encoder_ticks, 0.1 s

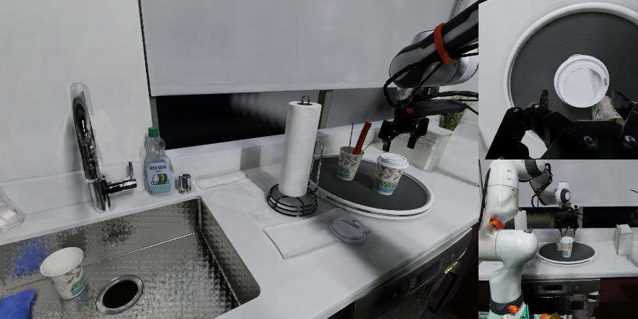R joints 1 20 -21 -104 3 126 -10, 610 -219 177, 2 -10 -100, 19 98 -9, 88. Camera 131 538 441, 85 -34 -41, -36 -93 4
2062,2272,1804,864,2082,3481,1938,88

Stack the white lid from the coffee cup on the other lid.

2057,2273,1812,876,2101,3457,1918,88
